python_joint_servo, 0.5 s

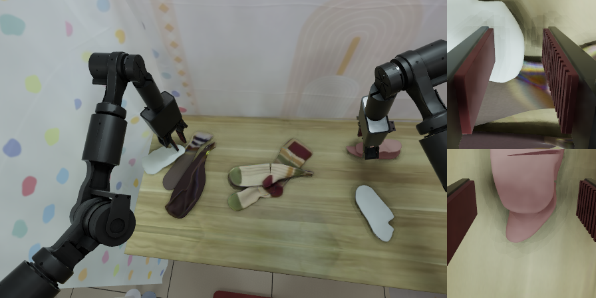R joints -34 78 86 -54 12 102 105, 641 -271 60, 14 -23 -96, -99 -11 -11, 61. L joints 10 96 -142 -39 -142 -104 121, 626 305 33, 0 0 -100, 84 -55 0, 30. Camera 246 18 807, 42 15 -89, 12 -99 -11
right.servo_j([-0.598, 1.355, 1.493, -0.948, 0.206, 1.775, 1.836])
right.gripper.move(0.061)
left.servo_j([0.167, 1.669, -2.486, -0.683, -2.484, -1.816, 2.116])
left.gripper.move(0.030)

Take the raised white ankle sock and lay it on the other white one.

right.servo_j([-0.526, 1.287, 1.562, -1.080, 0.250, 2.002, 1.884])
right.gripper.move(0.086)
left.servo_j([0.197, 1.690, -2.476, -0.736, -2.492, -1.825, 2.129])
left.gripper.move(0.000)
